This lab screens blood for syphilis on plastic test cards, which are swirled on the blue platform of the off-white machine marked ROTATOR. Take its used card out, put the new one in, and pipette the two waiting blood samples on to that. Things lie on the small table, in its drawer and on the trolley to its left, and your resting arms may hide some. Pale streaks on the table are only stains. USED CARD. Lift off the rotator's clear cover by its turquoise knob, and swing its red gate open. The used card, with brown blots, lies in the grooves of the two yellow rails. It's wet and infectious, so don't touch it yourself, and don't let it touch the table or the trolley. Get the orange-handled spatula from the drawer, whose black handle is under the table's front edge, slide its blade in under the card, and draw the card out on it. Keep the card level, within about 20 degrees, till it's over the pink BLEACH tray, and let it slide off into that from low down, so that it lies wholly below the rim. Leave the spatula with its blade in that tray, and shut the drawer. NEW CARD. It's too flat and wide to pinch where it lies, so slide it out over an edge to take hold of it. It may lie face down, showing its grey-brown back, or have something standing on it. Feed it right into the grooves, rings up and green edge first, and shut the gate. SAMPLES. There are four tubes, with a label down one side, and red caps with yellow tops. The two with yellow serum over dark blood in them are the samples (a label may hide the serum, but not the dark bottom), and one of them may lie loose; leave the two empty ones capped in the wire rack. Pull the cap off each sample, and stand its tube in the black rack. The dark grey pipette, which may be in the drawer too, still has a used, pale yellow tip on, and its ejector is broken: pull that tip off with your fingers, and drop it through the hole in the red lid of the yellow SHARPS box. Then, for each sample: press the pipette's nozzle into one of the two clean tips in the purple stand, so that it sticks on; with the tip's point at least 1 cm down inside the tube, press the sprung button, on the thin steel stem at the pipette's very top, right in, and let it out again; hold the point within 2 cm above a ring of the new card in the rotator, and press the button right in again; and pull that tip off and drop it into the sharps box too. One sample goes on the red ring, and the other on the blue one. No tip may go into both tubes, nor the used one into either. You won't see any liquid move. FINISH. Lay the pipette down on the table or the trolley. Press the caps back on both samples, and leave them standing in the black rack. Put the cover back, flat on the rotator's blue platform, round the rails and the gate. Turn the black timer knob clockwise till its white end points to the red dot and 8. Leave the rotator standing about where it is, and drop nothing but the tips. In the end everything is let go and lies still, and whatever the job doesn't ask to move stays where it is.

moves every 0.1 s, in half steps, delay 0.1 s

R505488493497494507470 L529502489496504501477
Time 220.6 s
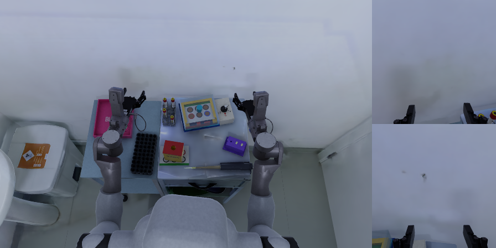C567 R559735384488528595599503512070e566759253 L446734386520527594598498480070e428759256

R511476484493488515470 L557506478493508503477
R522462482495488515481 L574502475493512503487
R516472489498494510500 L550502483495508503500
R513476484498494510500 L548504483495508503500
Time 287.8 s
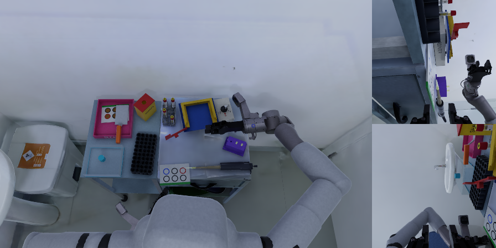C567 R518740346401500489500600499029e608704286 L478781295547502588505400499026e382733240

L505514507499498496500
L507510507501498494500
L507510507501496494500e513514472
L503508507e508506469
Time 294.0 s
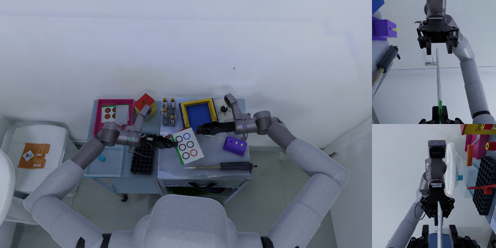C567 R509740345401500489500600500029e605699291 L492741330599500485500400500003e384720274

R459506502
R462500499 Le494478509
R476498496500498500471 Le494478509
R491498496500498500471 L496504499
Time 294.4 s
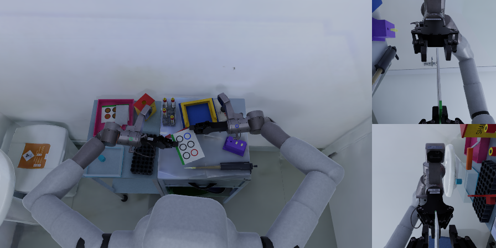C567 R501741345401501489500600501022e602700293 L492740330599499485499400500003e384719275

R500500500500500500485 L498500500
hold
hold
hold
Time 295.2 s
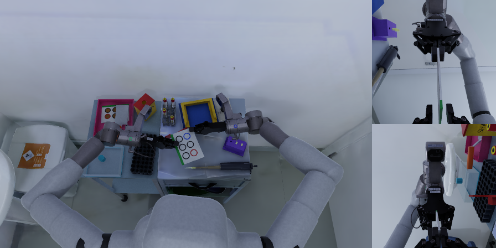C567 R501741345401501488500600501003e602700293 L492741330599500485500400500020e384718275

hold
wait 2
L471500505
L442500507
L436500514
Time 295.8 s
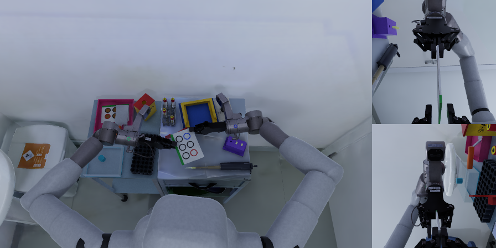C567 R501741345401500488500600501003e602700293 L488740329599500484500400500021e383717274

R504508509496512499498 L438492503
R507514518490524500498 L435484490e470460476
R508516512490522500498e528520469 L443486489e472456478
R511516506492522499498e534522460 L446488486
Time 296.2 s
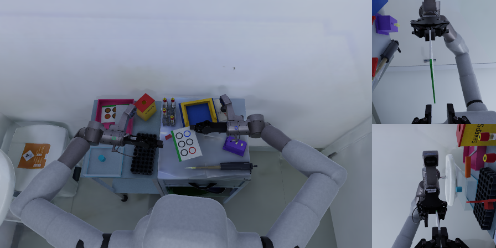C567 R502742348400501499501600497003e605701290 L475738329599499485499400500021e379712270

R513510509494528499498 L440484483
R512510502494524499498 L445486488
R515510497494526497498 L472492495
R520512500496534497498 L494498499
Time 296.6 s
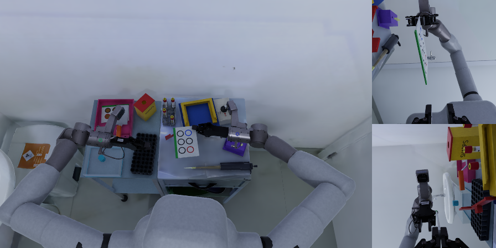C567 R504745350402503517502600493003e612705281 L465736326599500485500400500021e375707266

R527514497496540499498
R526518493494538497498
R524514490496536497498 Le497482506
R524514490498538498498 Le497480506
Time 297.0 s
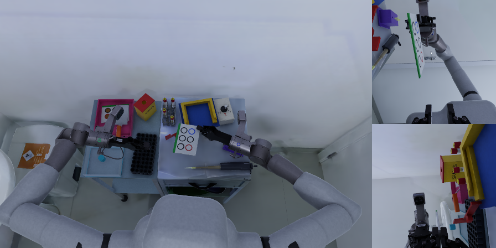C567 R510747351411506544503600491003e618714265 L464736326599499485499400500021e375706266

R525516488497536495498
R523516486497536495498
R524514490501536496498
R521514486501534496498e498528467
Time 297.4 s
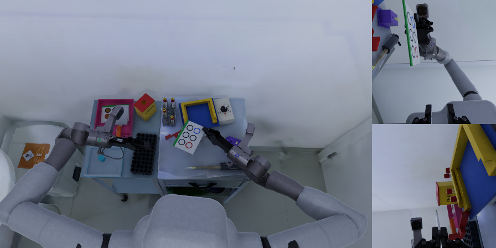C567 R516750351428509568503599490003e621715257 L464736326599500485500400500021e375704267

R523514486501536496498e492538466
R521514486500538500498 Le499482506
R519516485500536500498 Le499482506
R517514487500534498498
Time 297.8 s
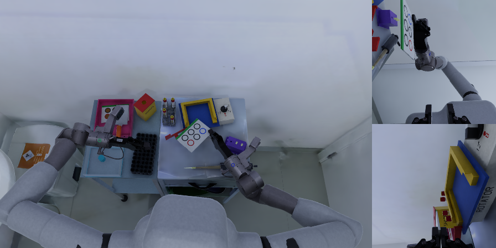C567 R523752350450509586504600492003e619721252 L464736326599500485500400500021e374703267

R517514485500534498498e467562480
R515512485502536500498e458572476
R519516483501538504498
R517516485502536502498
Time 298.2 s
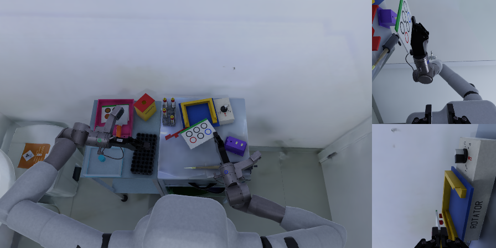C567 R529754348476507597504600494003e613732249 L464736326599500485500400500021e374702268

R517518483502536500498
R514516482502534502498e424576451 Le499484504
R502514488499520504498e438562441 Le499484506
R508526491495512505498
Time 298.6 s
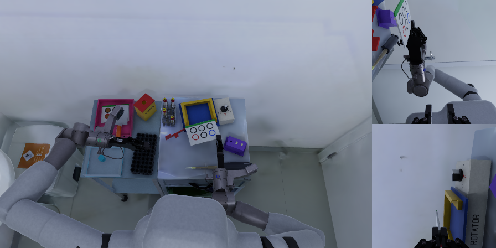C567 R532755346500504600503600496003e602744245 L464736326599500485500400500021e374701268

R505520497498508500498
R504518499500506500498e472520466
R500518498500504502498e468522455
R507522495498506502498
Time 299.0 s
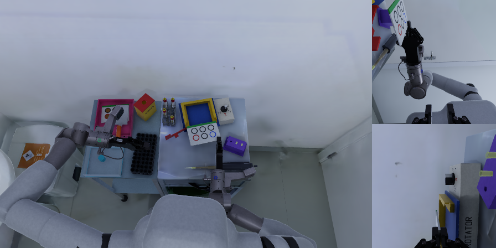C567 R533758345505504600502600495003e596749239 L464736326599500485500400500021e374700268

R505518497500506500498
R502512498e471514468
R500506498e477512469 Le499488504
R503508496 Le499488504
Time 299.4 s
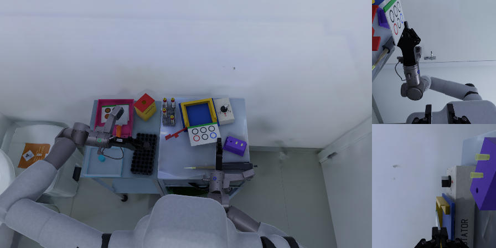C567 R534761345507504600502600496003e592752233 L464736326599500486500400500021e374700268

hold
hold
hold
hold
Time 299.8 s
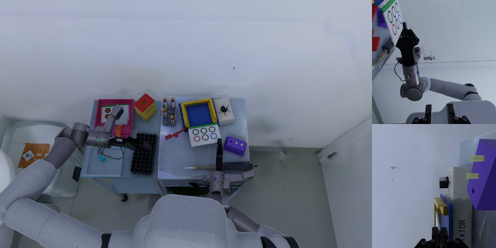C567 R534761345508504600501600495003e591752232 L464735326599500485500400500021e374699269

hold
hold
hold
R500504502
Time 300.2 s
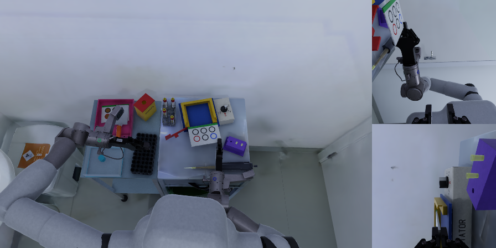C567 R534761345508504600501600495003e591752231 L464736326599500485500400500021e375698269

R500508502
R502510502e477508469
R502510502498500502498e471510460
R505512505
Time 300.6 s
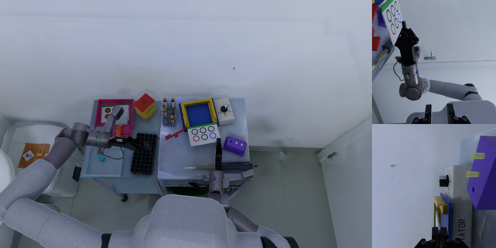C567 R533762345507504600501600496003e588753229 L464736326599500485500400500021e375698269

R500506510
R499502508e477506483
R498498510e474508479
R502506511
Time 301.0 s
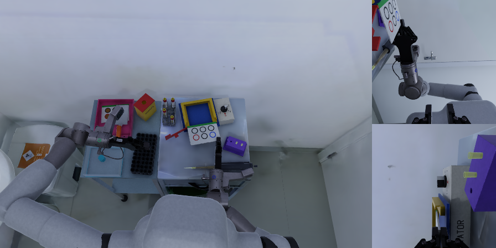C567 R533763347507505600501600495003e584754226 L464736326599500485500400500021e375698269

R502502509
R499502508
R496502509e478506490
R496504511e474508489
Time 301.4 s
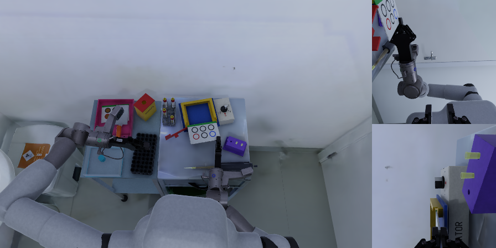C567 R533764349508505600501600495003e582755225 L464736326599500485500400500021e375698269

R500508510
R500504512
R497502514
R498502512
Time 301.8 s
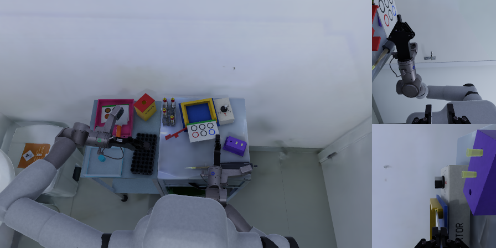C567 R532765351508505600501600495003e578756225 L464736326599500485500400500021e375698269

R497500514
R497500516e484504501
R498502512e484504499
R500502510
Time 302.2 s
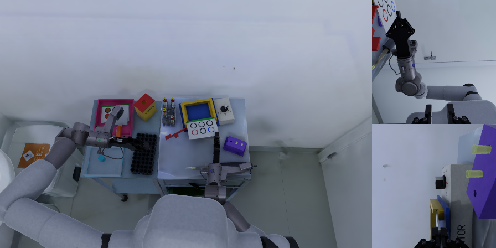C567 R532765354508505600501600495003e576757226 L464736326599500485500400500021e375698269

R500502512
R498500512
R497500514
R497502516
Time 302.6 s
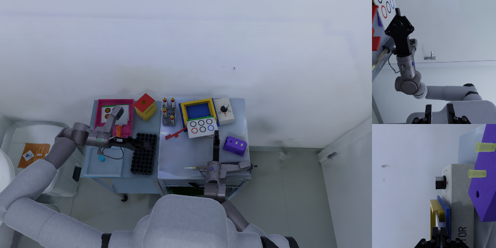C567 R531765356508505600501600495003e575758227 L464736326599500485500400500021e375698269

R498502512
R498500512
R497500514
R498502512
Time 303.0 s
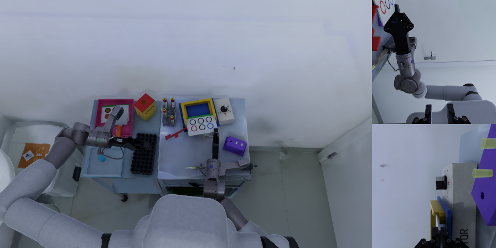C567 R531765358508505600501600495003e574758229 L464736326599500485500400500021e375698269

R499502506
hold
hold
hold
R500502502500500500520 L517514507512494510478
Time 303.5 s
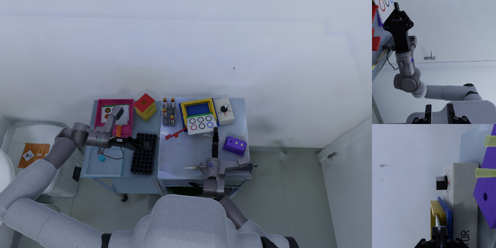C567 R531765359508505600501600495003e574759230 L464736326599500485500400500021e374698269

R500500502500500500520 L536528515525490519478
R500498500500500500515 L542526514528490522490
L544522514526490523500
R500504500494498499500 L544520514526490523500
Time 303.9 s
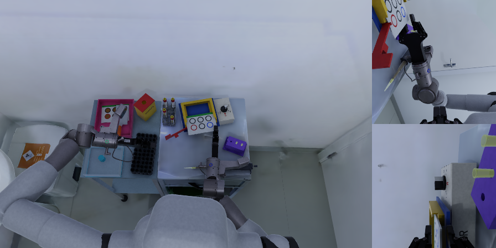C567 R531765359508506600501600494021e574759230 L471742330599516494514402484000e374697268

R502512500488496498500 L544520513528490522500
R499500471494498497500 L544520513528490524500
R497490442 L544518513526490523500
R494502454 L527506507514496513500
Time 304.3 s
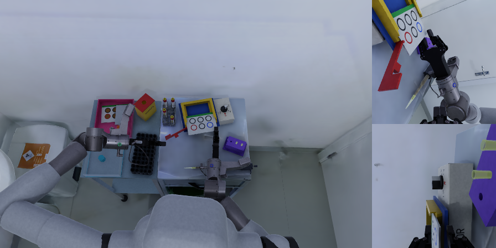C567 R531766356507510599502599490021e576758230 L480747333594533507534412467000e373696267

R505480483498494491506 L529508506514496513500
R515450497499490484506 L537518517525488521500
R520450502501484476500e556480505 L549516509526490523500
R526470503497482471500e560474503 L549516509524490523500
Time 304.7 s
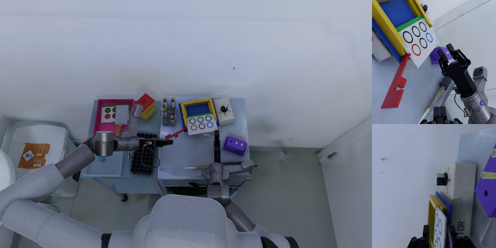C567 R532761352502512599511599488026e583755227 L487751337588544519548423458000e374696269

R532484504496482469500 L551514510526490523500
R527484507496482469500 L551516510526490525500
R527484509496482469500 L552516506524490525500
R524482511498482469500 L552516506524490523500
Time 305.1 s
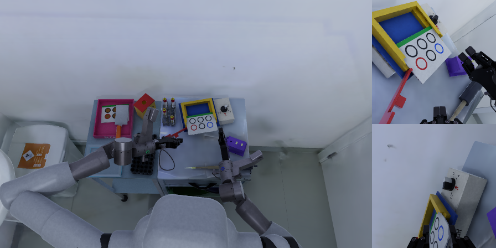C567 R536758353491517598534593487027e595749229 L496755341575554537566443451000e379698277

R526482513496484469500 L552516506522490523500
R526482515496484469500 L552518504522488524500
R524476515498482467500 L554516504522488524500e575540567
R526478515498484467500 L555518502522488524500e586544563
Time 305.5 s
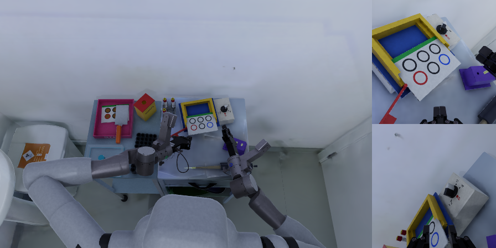C567 R541756355483524596555583490027e606741234 L505758344560559555580466450000e391702290

R526474515498484469500e537460517 L554516506522486523500
R526472513498484469500 L554516504520486522500
R519478508499492482500 L535512500510494514500
R517480505499494484500 L531510500510494512500
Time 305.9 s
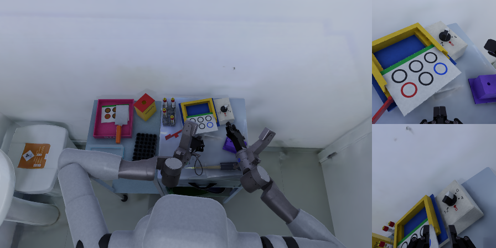C567 R545752357478530593572569495027e614732237 L515760345544558569588487455000e409709302

R516482501498490479500 L524508511513488517500
R517476505500492480500 L535510500512492514500
R511486504498496487500 L522506504508496510500
R510486502498496491500 L508506500
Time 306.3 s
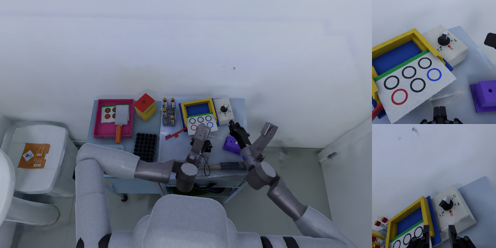C567 R548749358477535591580559498027e618727239 L520761346534556576591499460000e421711306

R513486498498494489500
R512482500500494488500 Le505484507
R510486500500496490500 Le507480507
R510486500498496489500
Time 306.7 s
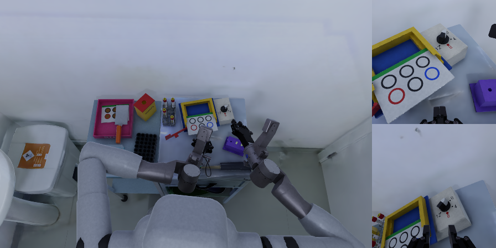C567 R550747358476538589584554500027e620722240 L521762346533556576592500460000e423710307

R510486500498496489500
R508486501501498494500
R504494501
Le505484505
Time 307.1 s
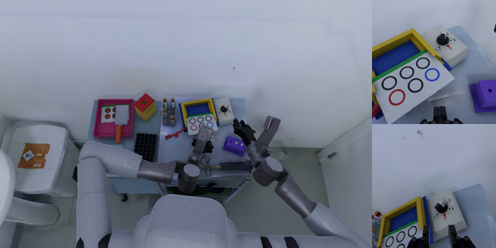C567 R552745358476540588587549501027e622720241 L521762346533556576592500460000e424709308

Le505484505
hold
hold
hold
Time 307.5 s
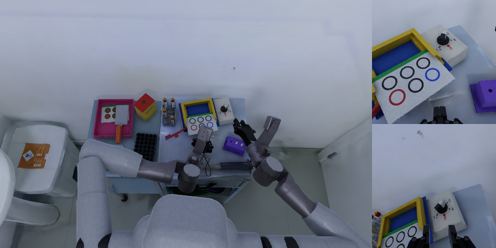C567 R552745358476540588587549501027e622719241 L521762347533556576592500460000e424708308

L499518506
L496536511
L492528523
L490512533
L488502542
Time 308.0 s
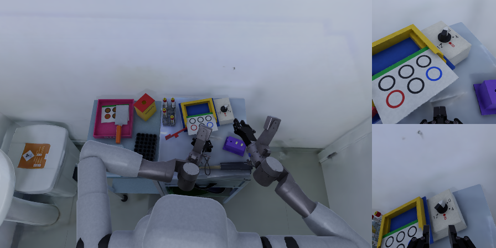C567 R552745358476540588587549501027e622719241 L520766350534556576591500459000e424708308

L489498547
L489496545
L490496541
L490496529
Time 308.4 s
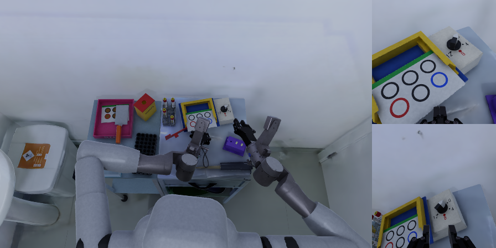C567 R552745358476540588587549501027e622719241 L519767358534556576591500459000e422707308

L492498523
L494498521
L494498521
L494496519
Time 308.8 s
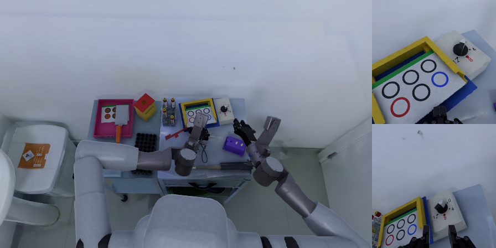C567 R552745358476540588587549501027e622719241 L518767362533556576591500459000e421706308

L496496511
L496498511
L497498516
L495498517e499486504
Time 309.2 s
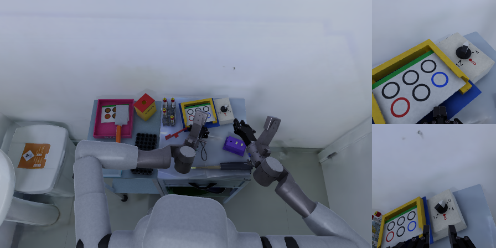C567 R552745358476540588587549501027e622719241 L517767364533556576591500459000e421706308

L496496511
L497498506
hold
hold
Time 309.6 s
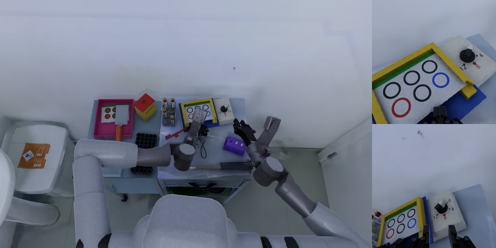C567 R552745358476540588587549501027e622719241 L517766366533556576592500460000e421704308

L499466484
L498432467498500500500
L475440473491506502500
L446468484487510506500
L428482492488508508500
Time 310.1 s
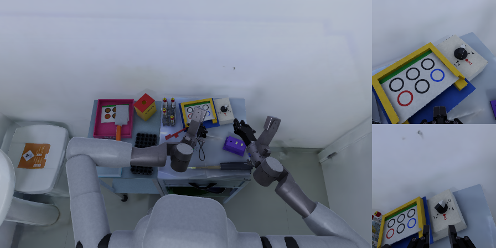C567 R552745358476540588587549501027e622719241 L513758361534561572590500457000e415699307

L430480491488508508500
L431480489486508508500
L432478491489508506500e436482461
L432478491489506506500e439486458
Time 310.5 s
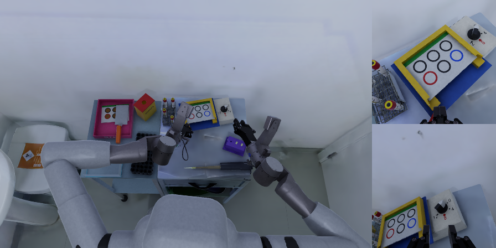C567 R552745358476540588587549501027e622719241 L499756358534570563587501451000e401692301

L431482489484506507500
L433480489486508508500
L433492489489506506500
L434510485488506508500
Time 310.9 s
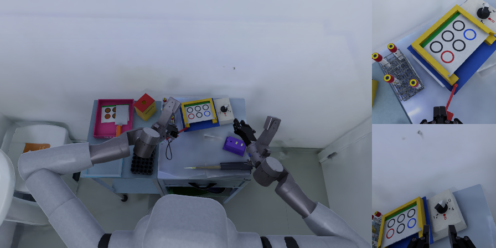C567 R552745358476540588587549501027e622719241 L485754355534578552584500445000e391688293

L449514488491504506500
L476526496e488518488
L494542499
L516534470
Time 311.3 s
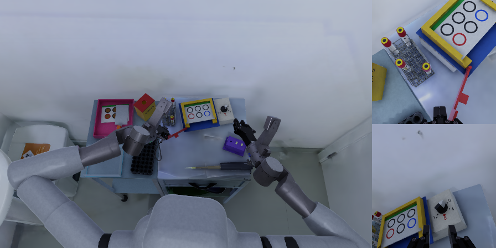C567 R552745358476540588587549501027e622719241 L477758353532581548582501443000e386689288

L528512446
L546502438
L552502441
L560502450
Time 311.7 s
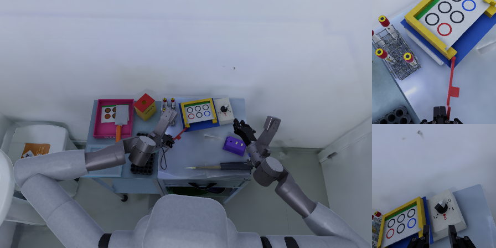C567 R552745358476540588587549501027e622719241 L483760345532582548583500444000e389691290

L565502457
L570500473e555522543
L575500482e561520544
L576500496
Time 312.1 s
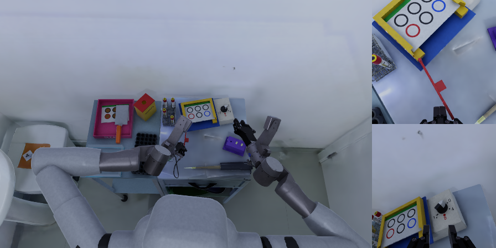C567 R552745358476540588587549501027e622719241 L496761338532582548583501444000e398694298

L574500506
L567500521
L565500531
L557500543
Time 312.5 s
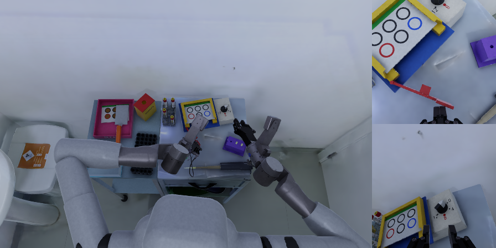C567 R552745358476540588587549501027e622719241 L510761340532582547582500443000e411696306

L551498550
L529498532
L518496532
L517498540
